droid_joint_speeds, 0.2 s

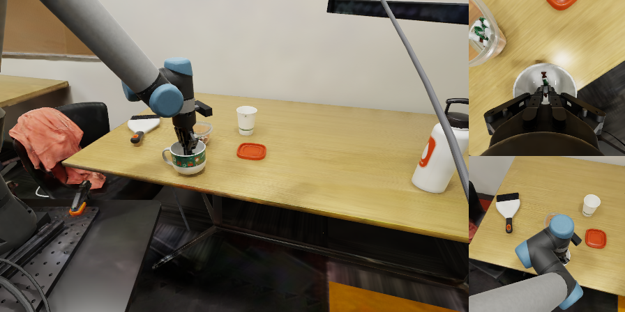R joints -234 -65 121 -146 -90 -3, 399 -326 69, 0 0 -100, -78 -62 0, 10. Camera -357 -517 518, 85 4 -52, 4 -100 0

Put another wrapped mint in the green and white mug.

[0.00, 0.01, 0.01, -0.01, 0.00, 0.00, 0.65]
